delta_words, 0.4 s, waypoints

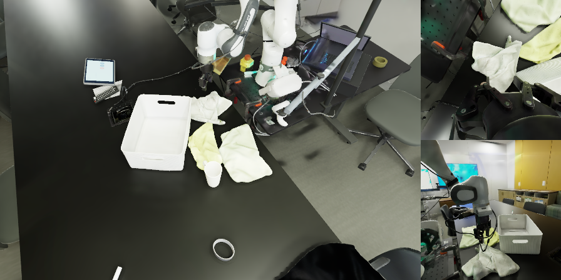R -21 948 1086, 0 100 1, -43 0 -90, 70. Camera 1139, 0 80 60, 100 1 0

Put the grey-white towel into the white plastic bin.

R right 12 down 21 near 55 tipaway 13 ccw 1 tipright 3 close 9
